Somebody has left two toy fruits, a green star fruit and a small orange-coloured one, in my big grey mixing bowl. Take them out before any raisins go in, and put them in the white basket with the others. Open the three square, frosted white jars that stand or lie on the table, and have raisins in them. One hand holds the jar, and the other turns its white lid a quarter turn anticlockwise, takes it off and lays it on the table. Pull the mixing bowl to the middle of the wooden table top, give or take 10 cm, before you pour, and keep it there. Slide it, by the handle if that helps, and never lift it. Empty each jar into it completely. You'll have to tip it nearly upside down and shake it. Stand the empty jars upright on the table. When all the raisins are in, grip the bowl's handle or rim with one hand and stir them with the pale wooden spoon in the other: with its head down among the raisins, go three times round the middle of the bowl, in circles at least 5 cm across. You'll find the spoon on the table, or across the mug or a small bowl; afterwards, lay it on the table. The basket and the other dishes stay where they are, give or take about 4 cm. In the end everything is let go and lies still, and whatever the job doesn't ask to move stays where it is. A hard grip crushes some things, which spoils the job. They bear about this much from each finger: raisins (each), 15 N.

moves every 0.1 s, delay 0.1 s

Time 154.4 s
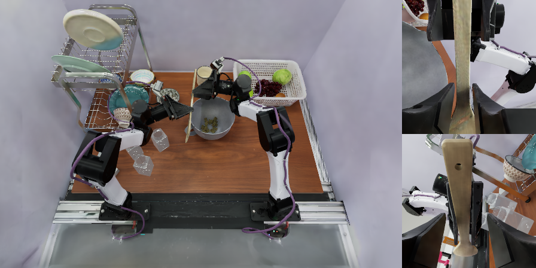C561 R491676397401484503487589544057 L492682381588491546514411457023

R500499499501500499460
R501499499500500499460
R501497499500500500480
R501497499500500500483 L501497500
R501497499501500500483 L500497500
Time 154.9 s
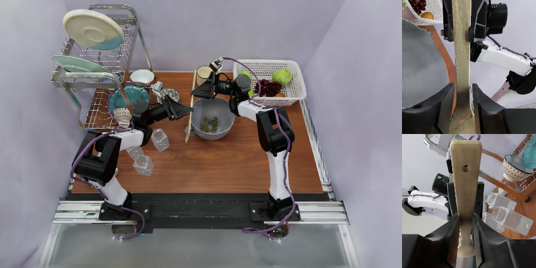C561 R491676397401485502487589544017 L492683381588493547515410458023

R501497499501500500483 L501497499
R501497499 L501498499502500500532
R501497499 L501498499502500500532
R501497499 L500498500502500500530
R501496498
R501496498
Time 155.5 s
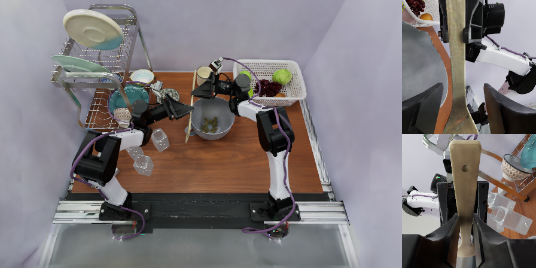C561 R490677397401485503488589544017 L492682381588491547514411457054

R501496498
R500496498
R509495497502498500490 L491499501
R518496496504497499490 L482497502501499501500
R522485493508495498490 L478498503505494505500
R524475493511495498490 L478500504509488508500
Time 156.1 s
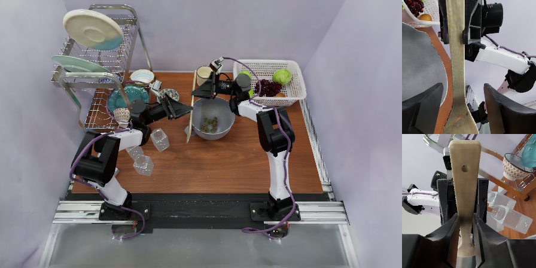C561 R492676396401486501488588545017 L489681381588490547514412455054

R523467493514496498490 L485506506511486514500
R520462494516497498490 L489511512510484519500
R520463497517499498490 L496517523507486524500
R521467502517502497490 L500522529503488528500
R525473506518505496490 L508522534501494530500
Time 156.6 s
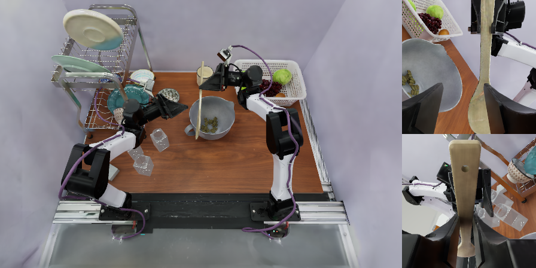C561 R500663394401486496487578561017 L485678383583495556534424444054

R528478510519508496490 L511523535499497531500
R530486511521509496490 L514530534496501532500
R530492511522510496490 L515540533493503533500
R529502509523510495490 L516546531492505534500
R528510506523510494490 L515546528493507534500
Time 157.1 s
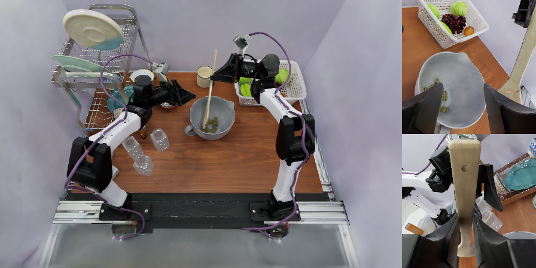C561 R510652397401489503496558581017 L491677396581517557555443439054

R526522501523509492490 L514545526495508533500
R525529498523508491490 L513544524497510532500
R521537495523506490490 L512547521499511531500
R518541492523504490490 L511549520501511531500
R512549494521501490490 L509551517504511529500
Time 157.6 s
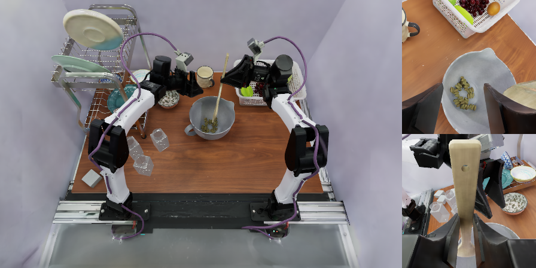C561 R519654395401494512510529595017 L498684408576541550564465431054

R509554496519499490490 L508551516506511527500
R506559500513499493490 L503542509504508520500
R504559502506499495490 L499530504502505514500
R504553502502499497490 L497519501500502509500
R503543504 L497512501499501505500
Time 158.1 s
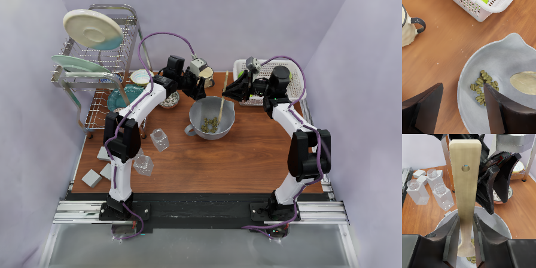C561 R521669392401500512512509599017 L502695413571555545561485422054

R503540505 L499510501498500504500
R503539505 L500510500498500503500
R502538505497499500490 L500510500498499503500
R503533504497499500490 L500511499497500502500
R503530504497499500490 L501508499
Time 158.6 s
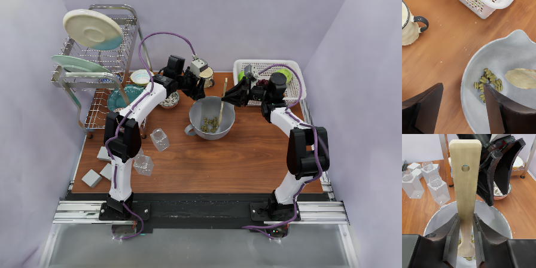C561 R521676392401500513512505599017 L501697413569557545562487422054

R503529503496499500490 L501504499
R503529503495499500490
R503531503494499500490 L501496500
R503530502493499500490 L501496500
R503528502493499499490 L501496500
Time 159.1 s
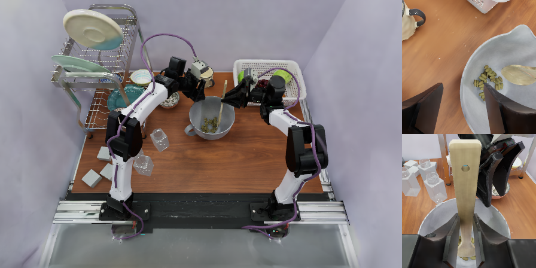C561 R521679393401499513512502599017 L501699413568559544562486423054

R503525501493499499490 L501496500
R503523501493499499490 L501496500
R503523501493499500490 L501496500
R503523501493499500490 L501496500
R503523501493499500490 L501496500
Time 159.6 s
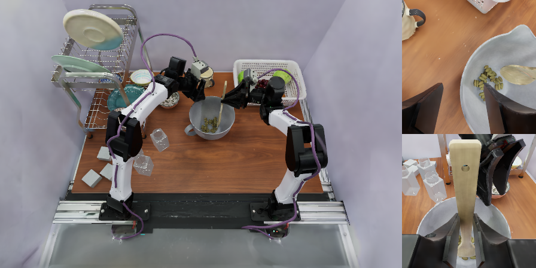C561 R521680393401499513513502599017 L501699413568559544562486423054

R502521501493499499490 L500497500
R501513500495499500490 L500497500
R500504499 L500497500
L500497500
L500497500
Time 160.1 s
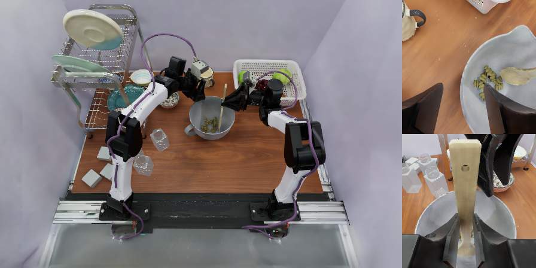C561 R522686393401500512512508599017 L501699413568559544562486422054

L500497500
L500497500
L500498500
L500498500
L500498500
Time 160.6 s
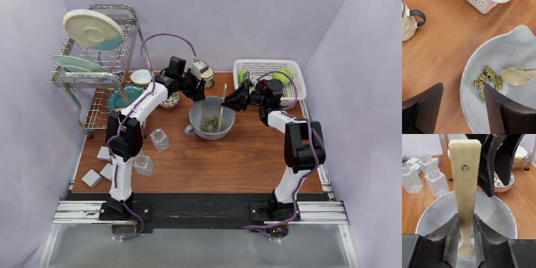C561 R522686393401500512511508599017 L501699413568559544562486422054

L500498500
L500498500
L500498500
L500498500
L500498500
L500498500
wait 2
L500509500
L501517500
L501524499
L500524498
L500522499
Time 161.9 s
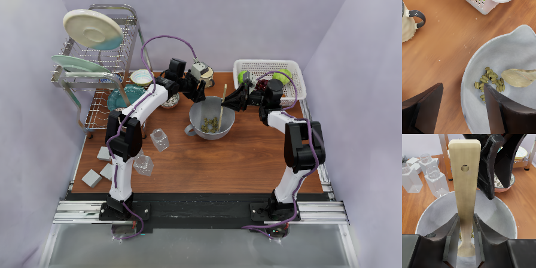C561 R522686393401500512512508599017 L501702413569558544561487422054

L501519500
L500521499
L500523498
L499523498
L500522498
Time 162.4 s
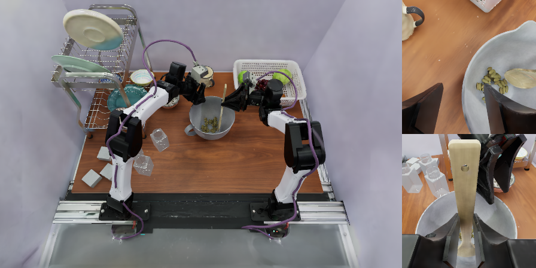C561 R522686393401500512512508599017 L501705414569557545561487422054

L500524498
L499524497497500502500
L499522497497500502500
L499520497497500502500
L499520497496499502500
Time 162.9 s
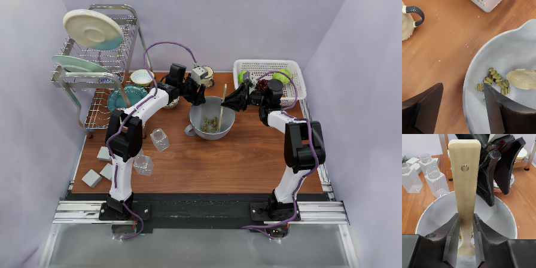C561 R522686393401500512512508599017 L502706414569556546561488422054

L499520496496499502500
L499520496496500502500
L499519496496500502500
L500514498497500502500
L500512499
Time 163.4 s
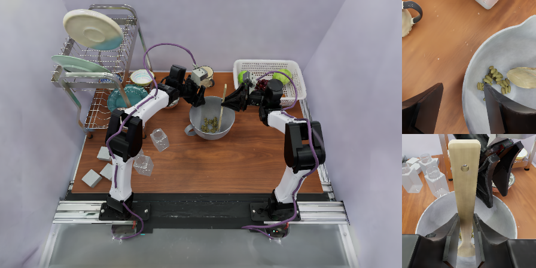C561 R522686393401500512512508599017 L501708413569557545561487422054

L500511499
L500510499
L499506499499499501460
L499502500499499500460
L499500500500499500460
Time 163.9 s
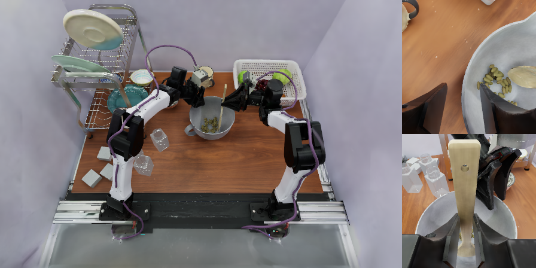C561 R522686393401500512512508599017 L502711413569558544561486422029

L499498501500499500484
L499498501500499500490
L499498501501499500495
L499498501501500501495
L499499501501500501495
L499499501
L499498501
L499498501
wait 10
R489500489498494500490
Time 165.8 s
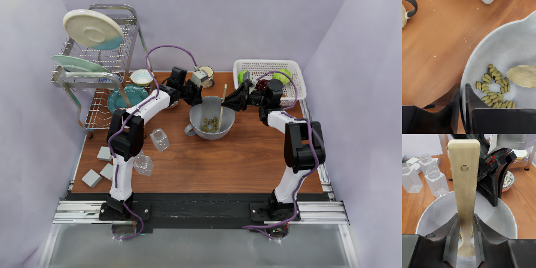C561 R522686393401500512512508599017 L502711413569558543561486422005

R479500478496489500490
R478500477495488500490
R467500478499490500490
R461500483503493500490
R463500488504496500490
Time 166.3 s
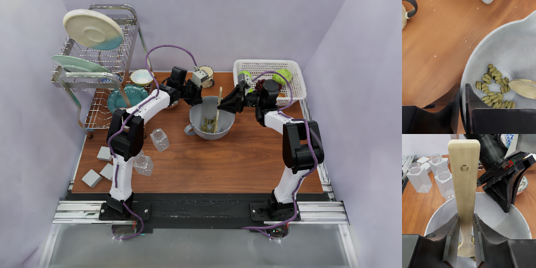C561 R516686388400500503503509600017 L502711413569559543561486422005

R461499494512500499490
R462499502519505499490
R470499516520513499490
R479497527519519499490
R502496535514521499490
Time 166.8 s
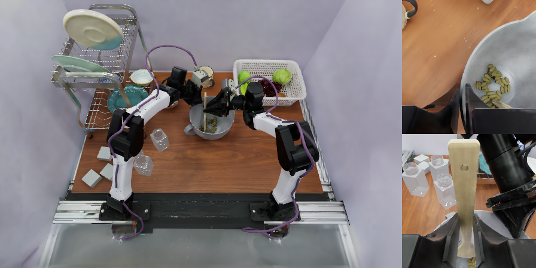C561 R502687385400500502502496600017 L502711413569559543561486422005

R518496537510519499490
R534497528504512500490
R545497520499506500490
R539497511498502500490
R537498500490498502490
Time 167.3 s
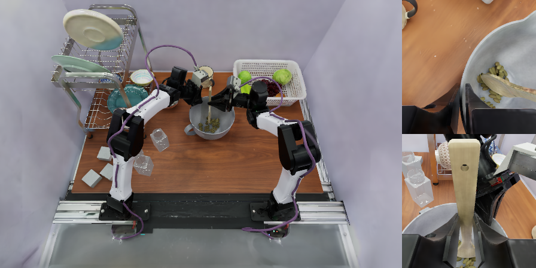C561 R510687395402500518518489598017 L502711413569559543561486422005

R535498493484495503490
R524497484482491503490
R511497473482486502490
R484497467488483502490
R468497466492482501490
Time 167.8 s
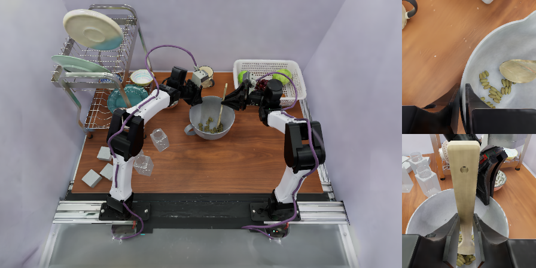C561 R522687395401500515515505599017 L502711413569559543561486422005

R469497473496487500490
R462497479503491500490
R461497486509495500490
R465497491510498500490
R465496501516503500490
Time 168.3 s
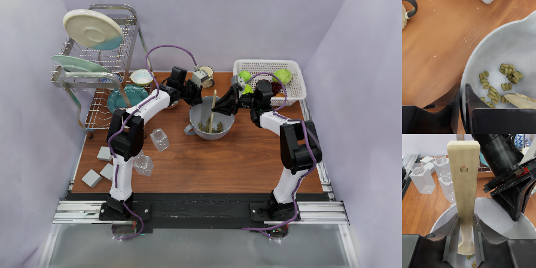C561 R510687386400500500500508600017 L502711413569559543561486422005

R467496510520509499490
R481496524519516499490
R493496534516521499490
R515495536511519499490
R530495533507516500490
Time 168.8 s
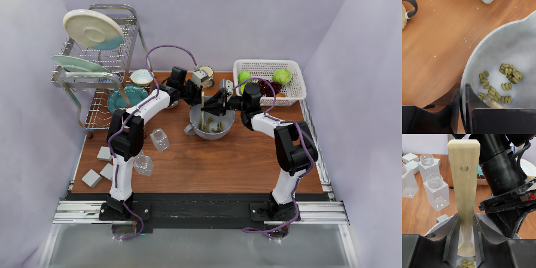C561 R501687388400501508508492599017 L502711413569559543561486422005

R528495525505511500490
R536496518500506500490
R537497506496500501490
R535497501495498501490
R532496493488495502490
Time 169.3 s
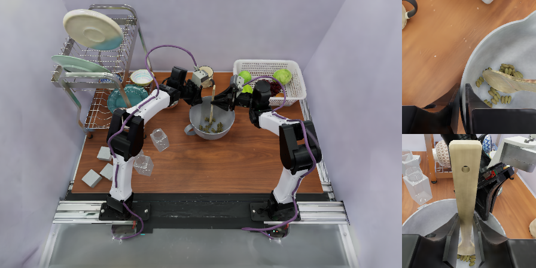C561 R514687396402501519519492598017 L502711413569559543561486422005

R525496485482492503490
R510496477483488503490
R496496469484483502490
R473496467492483501490
R460496471498486500490
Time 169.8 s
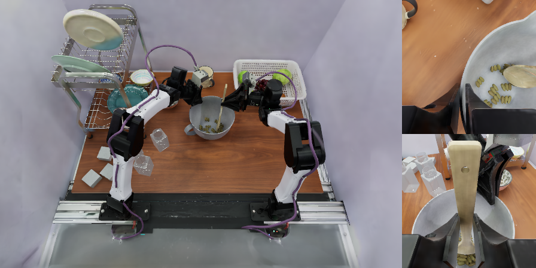C561 R521687393401501512512508599017 L502711413569559543561486422005

R461496477501490500490
R459496484508494500490
R458496490515498500490
R466496495515500500490
R470496508517507500490
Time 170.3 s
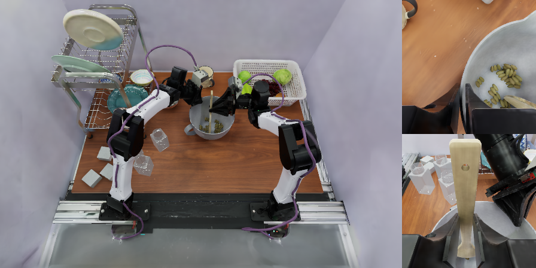C561 R507687385400500499499504600017 L502711413569559543561486422005

R478496522518515499490
R493496534517521499490
R507496542516524499490
R526496540511520499490
R540497534507515499490
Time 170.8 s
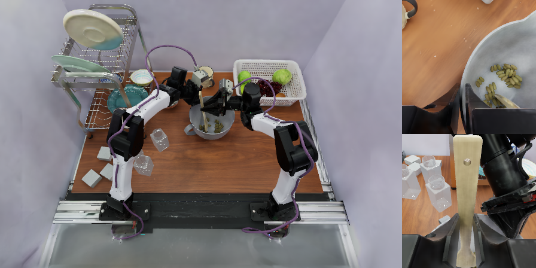C561 R501687388400500508508493599017 L502711413569559543561486422005

R537497523503508499490
R536497508496501501490
R534497496491495502490
R529496494490495502490
R525497488486493502490
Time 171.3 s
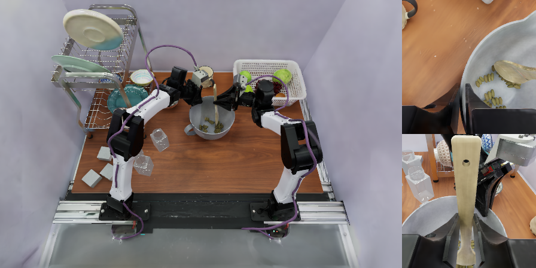C561 R516687396402500518518494598017 L502711413569559543561486422005

R515497481483490502490
R496497472485486502490
R480497466487483501490
R463497467493484501490
R453498472499488500490
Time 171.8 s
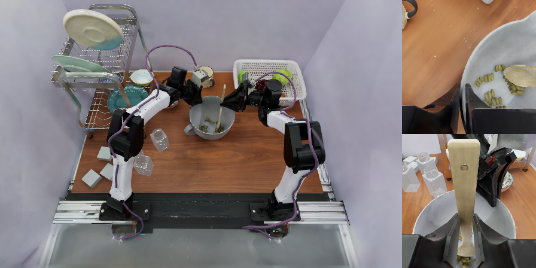C561 R520686392401500510510506599017 L502711413569559543561486422005

R457498479502492500490
R461498490510498500490
R463497500518503500490
R473497516520512499490
R482497528519519499490
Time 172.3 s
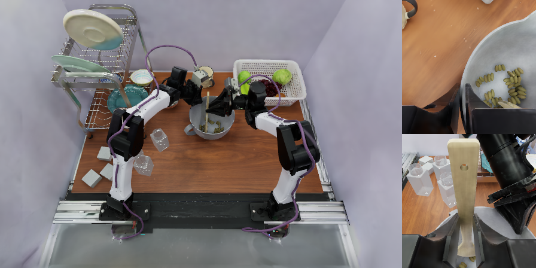C561 R504686385400500500500500600017 L502711413569559543561486422005

R502497534513520499490
R519497537509519499490
R532485523502510499490
R541473513497503500490
R528452501496498501490
